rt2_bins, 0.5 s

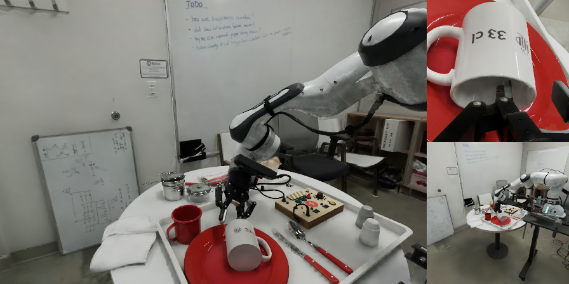R 548 211 76, -59 64 -50, 41 77 49, 40. Camera 127 485 445, 85 -46 -26, -48 -87 -3

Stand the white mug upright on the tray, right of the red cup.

0 127 129 127 129 128 128 147
